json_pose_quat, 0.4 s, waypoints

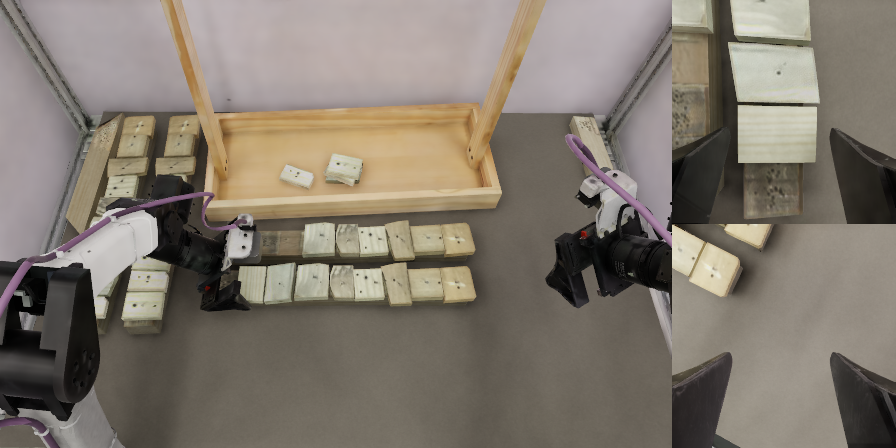R 312 -332 197, 60 35 -72, 51 -86 0, 80. L 343 164 64, -2 -77 -63, -100 1 1, 84. Camera -20 6 875, 51 1 -86, 1 -100 -1
{"right": {"position": [0.312, -0.332, 0.197], "rotation": [0.099, -0.895, -0.244, -0.360], "gripper": 0.080}, "left": {"position": [0.343, 0.164, 0.064], "rotation": [0.308, 0.637, -0.641, 0.297], "gripper": 0.084}}

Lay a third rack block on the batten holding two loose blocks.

{"right": {"position": [0.312, -0.332, 0.198]}, "left": {"position": [0.369, 0.158, 0.120], "rotation": [0.286, 0.675, -0.603, 0.315], "gripper": 0.085}}
